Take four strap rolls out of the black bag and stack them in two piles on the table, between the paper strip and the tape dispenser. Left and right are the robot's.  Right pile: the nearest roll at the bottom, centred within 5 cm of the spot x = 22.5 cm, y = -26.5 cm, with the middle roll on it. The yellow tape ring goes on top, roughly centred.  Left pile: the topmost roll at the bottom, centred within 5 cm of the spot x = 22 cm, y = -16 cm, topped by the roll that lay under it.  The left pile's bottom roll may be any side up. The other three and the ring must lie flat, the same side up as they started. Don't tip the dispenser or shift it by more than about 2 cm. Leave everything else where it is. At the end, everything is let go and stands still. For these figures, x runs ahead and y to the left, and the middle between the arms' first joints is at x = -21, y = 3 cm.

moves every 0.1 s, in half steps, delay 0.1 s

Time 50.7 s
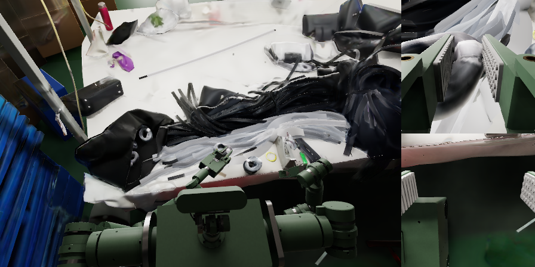C557 R608788370497596529600502505087e619775322 L538791404556545569577502436025e434776300

L566576418499528496490e499514455
L547554435499520496490e499508465
L524532460500510498490e500506480
L507512486e500502492
L502504498
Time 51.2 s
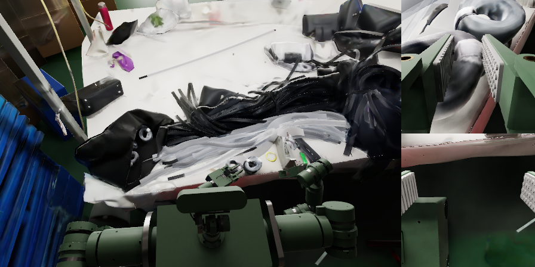C557 R608788370497596529600502505087e619775322 L551805388569544557563500423025e433779290

hold
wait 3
L500504498
L500510498
L500512498500502502490
L500510498e513498483
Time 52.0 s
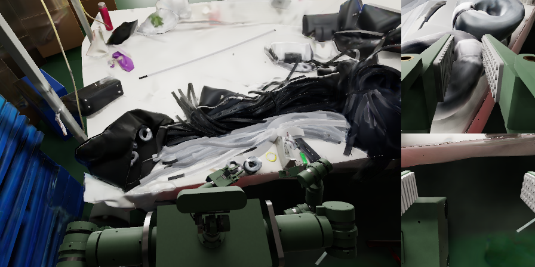C557 R608788370497596529600502505087e619775322 L551807388570544557563500422025e433779289

L500506498e517498476
L499508496
L500508498
L500506500502500502490
L500506500
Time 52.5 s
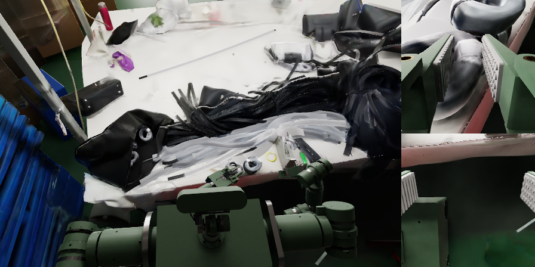C557 R608788370497596529600502505087e619775322 L551809387570544557563501422025e435779287

L500506498
L500504498e512498487
L500504500e512496487
L500504500
L500504500
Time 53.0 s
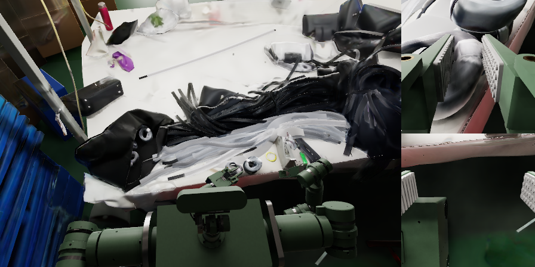C557 R608788370497596529600502505087e619775322 L551810387569544557563502422025e437778285

L500506500
L500506500
L500504500
L500504500
L500506500
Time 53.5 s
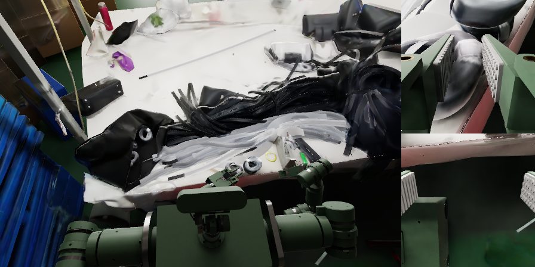C557 R608788370497596529600502505087e619775322 L551812387569544557563502422024e437778285

L500506500
hold
hold
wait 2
L500500500500500500531
L500500500500500500531
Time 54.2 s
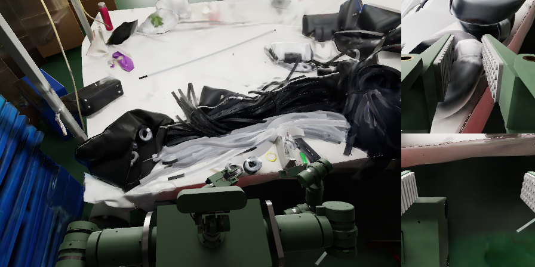C557 R608788370497596529600502505087e619775322 L551812387569544557563502422025e437778285

L500500500500500500529
L500500500500500500511
hold
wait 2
L500488500
L500476498
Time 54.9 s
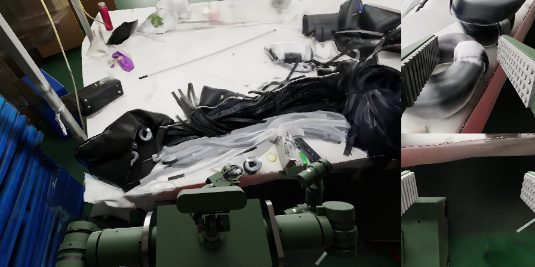C557 R608788370497596529600502505087e619775322 L551812387569544557563502422053e437778285

L498472498
L495472497
L495472495
L492474493
L495486495e506498489
